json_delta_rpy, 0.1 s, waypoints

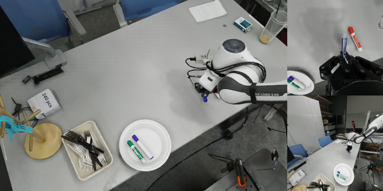R 526 -216 51, 2 1 -100, -52 -86 -2, 17. Camera 277 276 934, 40 -24 -89, -53 -85 0

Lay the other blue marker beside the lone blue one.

{"arm": {"position": {"x": -8.7, "y": 39.7, "z": 14.1}, "rotation": {"roll": -0.4, "pitch": 1.5, "yaw": -19.2}, "grip": 0.00}}
